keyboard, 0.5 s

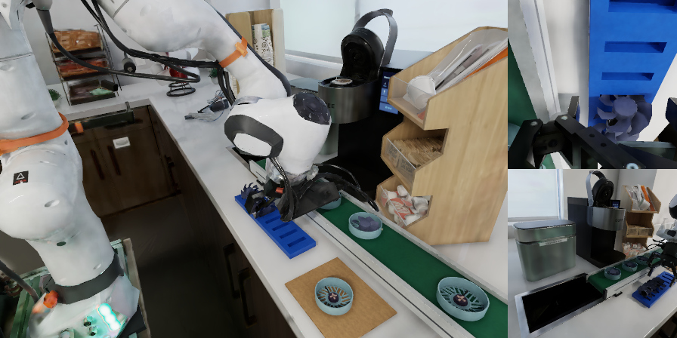R -5 455 615, -24 88 42, -87 -1 -49, 80. Camera 488, -5 48 88, 100 10 0

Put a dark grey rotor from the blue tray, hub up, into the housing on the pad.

> w1 x1
